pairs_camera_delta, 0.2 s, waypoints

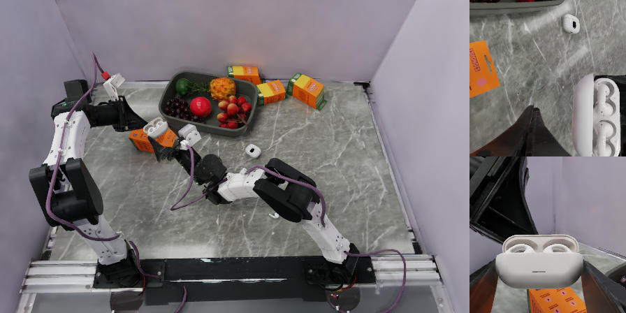R -214 -72 901, -65 -76 -4, 69 -61 40, 68. L -272 -102 941, 77 -19 61, 63 8 -77, 0. Camera 961, 1 -53 -85

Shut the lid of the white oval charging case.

R: position x=+0 y=+0 z=+0 grip=-41 | L: position x=+9 y=+0 z=-8 rotation rx=+1.0 ry=+3.7 rz=+0.5
